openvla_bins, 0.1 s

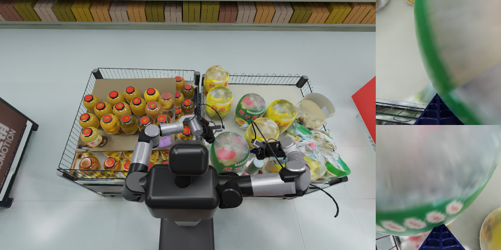R 414 177 1281, -56 16 81, 40 -81 44, 0. L 190 97 1351, 57 34 74, 13 86 -49, 0. Camera 1480, 0 -49 -87

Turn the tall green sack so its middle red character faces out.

128 128 128 128 128 128 0 127 128 128 128 128 128 0
